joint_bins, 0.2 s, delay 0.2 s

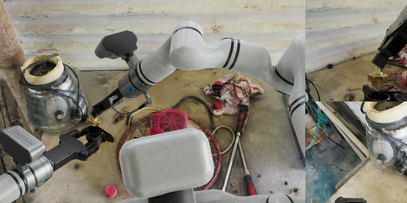R joints 80 85 -121 -85 -97 -63 217, 376 120 183, 20 60 -78, 66 -67 -34, 5. L joints 17 -108 80 115 91 64 -119, 348 145 127, 67 -66 -34, -70 -71 -1, 43. Camera -149 60 812, 65 -10 -75, -15 -99 0

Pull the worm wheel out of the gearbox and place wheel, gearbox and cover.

128 127 128 123 128 127 125 0 128 134 121 130 127 128 118 0
